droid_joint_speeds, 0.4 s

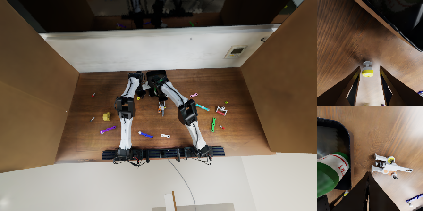R joints 31 141 127 -76 0 108, 417 -3 69, 0 0 -100, -97 -25 0, 0. L joints -9 148 132 -77 0 42, 472 175 24, -9 1 -100, -78 -63 6, 43. Camera 28 26 910, 37 0 -93, -4 -100 -1

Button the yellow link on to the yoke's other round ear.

[0.00, 0.00, 0.00, 0.00, 0.00, 0.00, 1.00, 0.00, 0.01, 0.01, -0.01, 0.00, 0.00, 0.60]
